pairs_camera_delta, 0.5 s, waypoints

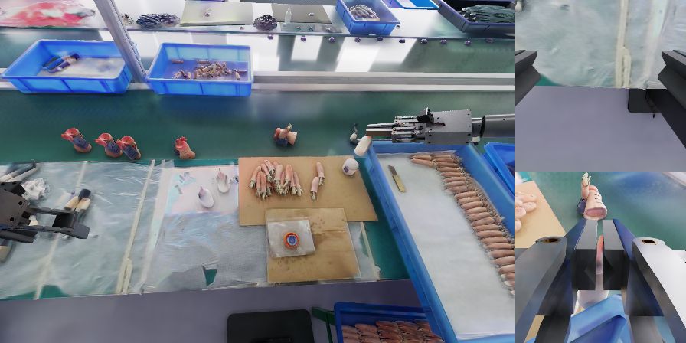R 336 -120 606, -79 -8 61, 46 -74 49, 4. L -370 122 392, -2 50 86, 100 -6 6, 82. Camera 563, 4 -53 -85

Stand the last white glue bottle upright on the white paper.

R: position x=-24 y=-17 z=-8 rotation rx=+0.5 ry=-0.2 rz=-0.5 grip=-4
